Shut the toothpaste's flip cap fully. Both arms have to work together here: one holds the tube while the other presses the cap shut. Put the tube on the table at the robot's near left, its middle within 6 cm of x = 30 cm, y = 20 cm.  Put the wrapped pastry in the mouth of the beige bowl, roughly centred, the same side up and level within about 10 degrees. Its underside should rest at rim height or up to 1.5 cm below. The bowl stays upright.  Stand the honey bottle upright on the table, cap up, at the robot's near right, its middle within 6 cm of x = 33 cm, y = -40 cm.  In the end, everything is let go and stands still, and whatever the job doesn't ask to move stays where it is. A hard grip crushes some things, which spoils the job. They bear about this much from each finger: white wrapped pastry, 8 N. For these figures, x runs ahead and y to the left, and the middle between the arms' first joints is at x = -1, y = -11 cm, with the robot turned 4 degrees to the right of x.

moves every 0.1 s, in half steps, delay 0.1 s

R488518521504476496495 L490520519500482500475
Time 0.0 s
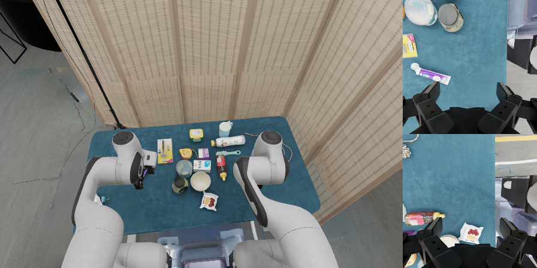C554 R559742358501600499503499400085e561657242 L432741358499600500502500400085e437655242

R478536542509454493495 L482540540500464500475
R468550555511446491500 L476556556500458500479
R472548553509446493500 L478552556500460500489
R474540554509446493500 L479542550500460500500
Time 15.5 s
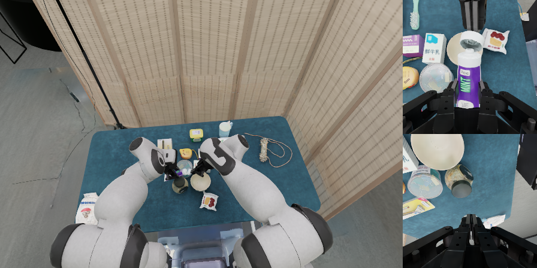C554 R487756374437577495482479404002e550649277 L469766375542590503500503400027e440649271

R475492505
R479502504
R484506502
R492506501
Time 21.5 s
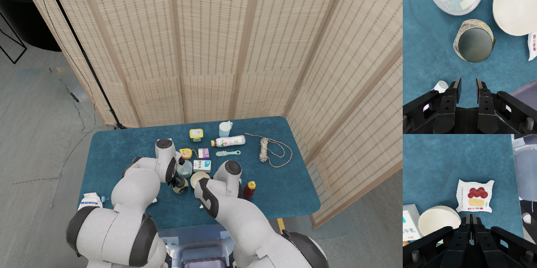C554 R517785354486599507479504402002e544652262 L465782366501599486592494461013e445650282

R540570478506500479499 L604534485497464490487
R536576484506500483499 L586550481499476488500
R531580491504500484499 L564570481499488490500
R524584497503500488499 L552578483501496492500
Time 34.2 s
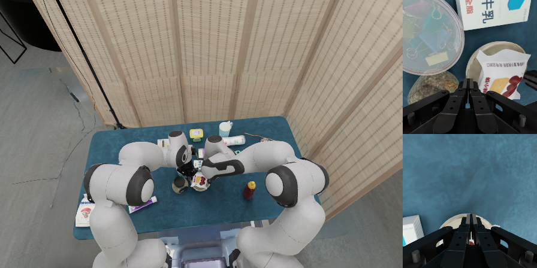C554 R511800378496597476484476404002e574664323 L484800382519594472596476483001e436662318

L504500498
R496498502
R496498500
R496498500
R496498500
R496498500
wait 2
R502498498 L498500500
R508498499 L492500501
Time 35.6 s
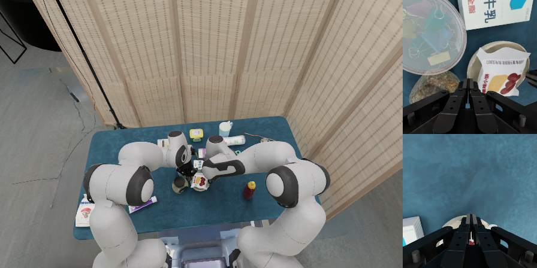C554 R512798378495597477484476404002e573662319 L482798383519594472596476483001e436661316

R537410516498498498540 L453410529498498500540
R537410514496498498540 L451414527498498500540
R537414512496500498540e445462426 L451422527500500498540
R543412513498500498540e414462417 L449420529500500498540
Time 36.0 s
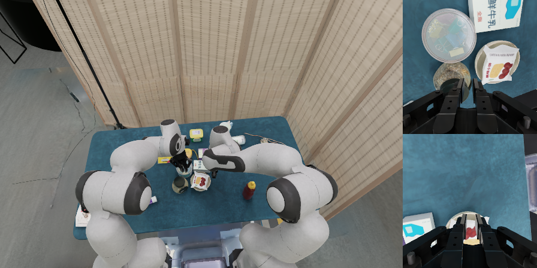C554 R518780382495597476484476404024e569655308 L473780389519594472596476483023e435657309

R528446505498498498540 L466450517498500500540
R513484495498500498540 L485486505498500500540
R505508494498500502540e510502505 L498514498500500500540
R514504499498500500533 L494510501502500500534
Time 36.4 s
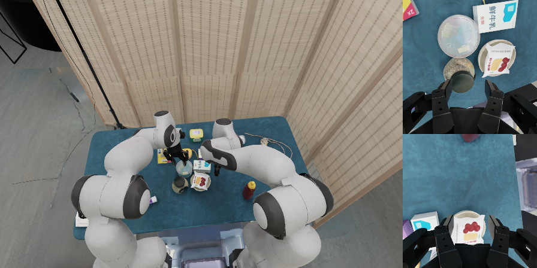C554 R521773383495597477484476404067e561652300 L470774391520594472595475483064e435655306

R508498499498500498523 L490498503502500502525
R508500499498500498514 L490498501500500502516
R506502501 L492502499500500500507
R504502498 L496502502
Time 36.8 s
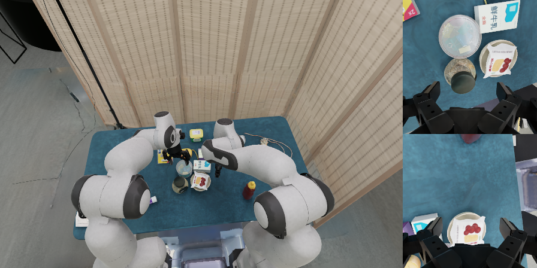C554 R522773383496597476484476404085e561652301 L469773391519594472596476483084e435655306

Re496500498
hold
hold
hold
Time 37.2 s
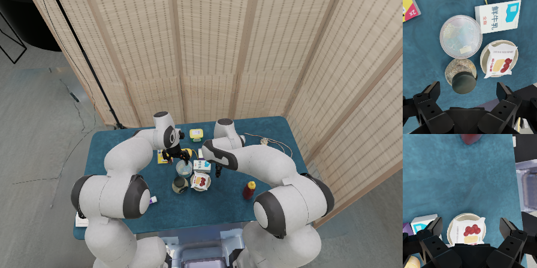C554 R521773382496597476484476404085e561652301 L469774391519594472595475483084e435655306

hold
hold
hold
hold
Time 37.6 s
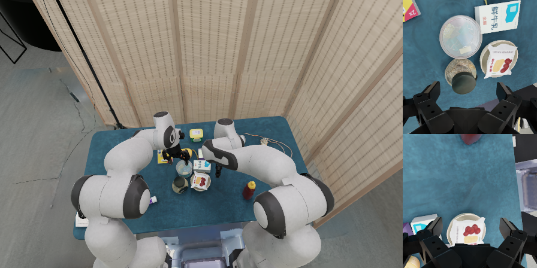C554 R522773382496597476484476404085e561652301 L469774391519594472595475483084e435655306

hold
hold
hold
hold
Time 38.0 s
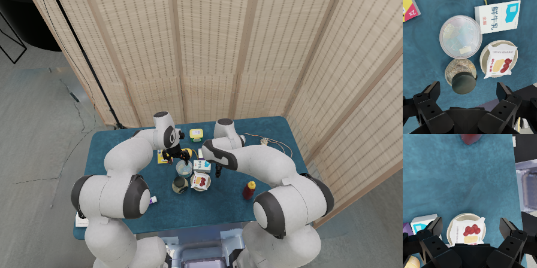C554 R522773382496597476484476404085e561652301 L469774391519594472595475483084e435655306

hold
hold
hold
hold
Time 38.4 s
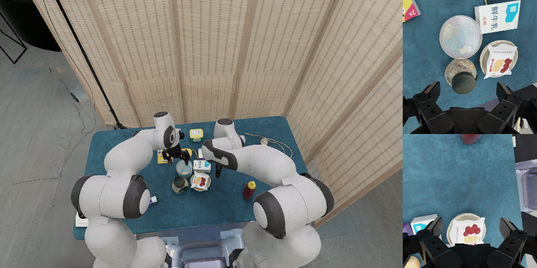C554 R522773382496597476484476404085e561652301 L469774391519594472595475483084e435655306

done
